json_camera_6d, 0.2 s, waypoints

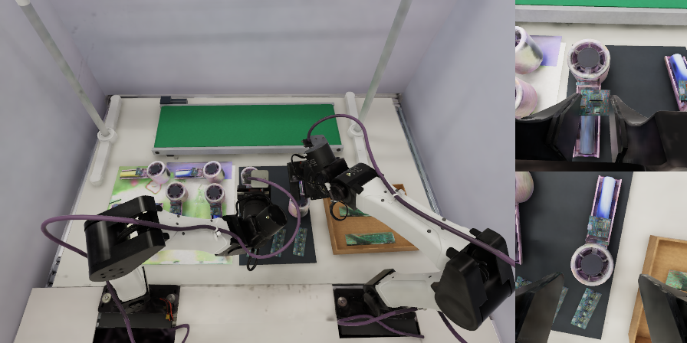R 142 49 826, -16 -6 99, 98 -13 15, 79. L -8 58 854, -2 -68 73, 100 -2 0, 27. Camera 851, 2 -52 -86
{"right": {"position": [0.142, 0.049, 0.826], "rotation": [-0.117, -0.990, -0.079, 0.981, -0.128, 0.147], "gripper": 0.079}, "left": {"position": [-0.008, 0.058, 0.854], "rotation": [-0.012, -0.731, -0.682, 1.000, -0.019, 0.003], "gripper": 0.027}}

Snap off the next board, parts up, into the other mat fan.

{"right": {"position": [0.137, 0.053, 0.817], "rotation": [-0.144, -0.951, -0.272, 0.954, -0.206, 0.216], "gripper": 0.079}, "left": {"position": [-0.012, 0.061, 0.863], "rotation": [0.019, -0.742, -0.670, 0.999, -0.015, 0.045], "gripper": 0.000}}
